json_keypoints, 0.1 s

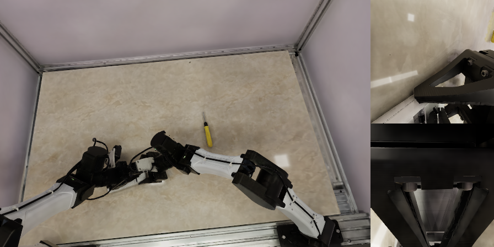R 246 150 15, -21 83 -51, 97 24 0, 54. L 249 157 29, 17 -71 -68, 17 -66 73, 0. Camera 53 -12 896, 39 -2 -92, -9 -100 -2
{"right": {"points": [270.8, 49.7, 76.0, 209.9, 140.7, 14.6, 281.2, 158.7, 14.6]}, "left": {"points": [227.7, 242.2, 111.1, 250.3, 150.5, 36.4, 246.8, 163.7, 21.8]}}

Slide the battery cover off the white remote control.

{"right": {"points": [270.3, 57.1, 78.8, 215.4, 149.3, 17.2, 273.7, 163.8, 16.3]}, "left": {"points": [224.5, 237.7, 101.7, 246.6, 146.4, 26.3, 242.5, 159.7, 11.7]}}
